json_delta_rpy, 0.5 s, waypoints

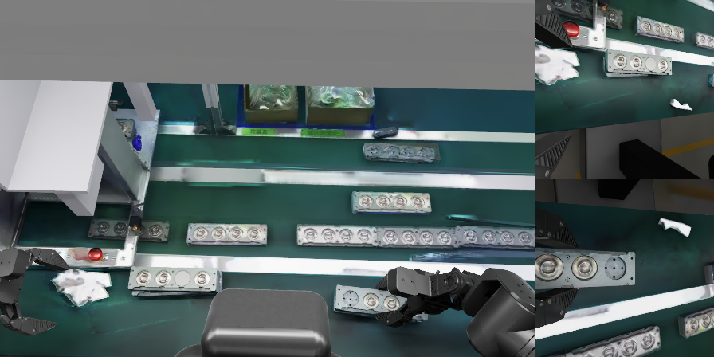R 222 -257 78, 2 43 -90, 100 -8 -1, 54. L 190 422 169, 0 -50 -87, -100 0 0, 108. Camera -7 -16 1155, 45 2 -90, 4 -100 -1

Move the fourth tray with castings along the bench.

{"right": {"position": {"x": 19.1, "y": 182.0, "z": -12.9}, "rotation": {"roll": -0.1, "pitch": -0.4, "yaw": 4.1}, "grip": 0.37}, "left": {"position": {"x": -0.1, "y": -0.1, "z": -0.1}}}
